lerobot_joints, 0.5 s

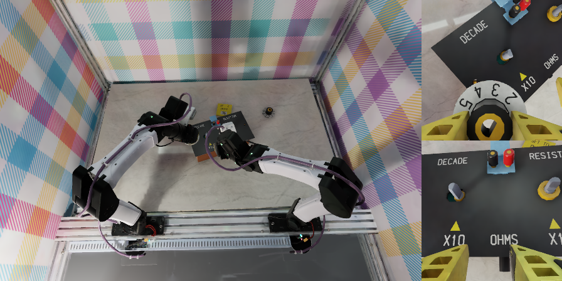R joints 52 84 53 -16 21 27, 287 -35 139, 67 28 -68, 32 -94 -7, 34. L joints -32 84 75 -51 6 -14, 301 97 190, 36 -34 -87, -37 -91 21, 32. Camera -162 21 959, 49 -1 -87, -2 -100 -1
{"right_j1.pos": 52.3, "right_j2.pos": 83.6, "right_j3.pos": 52.9, "right_j4.pos": -16.2, "right_j5.pos": 20.8, "right_j6.pos": 27.1, "right_grip.pos": 34, "left_j1.pos": -32.1, "left_j2.pos": 84.3, "left_j3.pos": 75.4, "left_j4.pos": -51.4, "left_j5.pos": 5.7, "left_j6.pos": -14.1, "left_grip.pos": 32}

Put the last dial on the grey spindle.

{"right_j1.pos": 44.0, "right_j2.pos": 90.8, "right_j3.pos": 77.3, "right_j4.pos": -43.0, "right_j5.pos": 19.9, "right_j6.pos": 26.9, "right_grip.pos": 45, "left_j1.pos": -36.8, "left_j2.pos": 95.4, "left_j3.pos": 89.1, "left_j4.pos": -62.2, "left_j5.pos": -5.5, "left_j6.pos": -34.1, "left_grip.pos": 0}
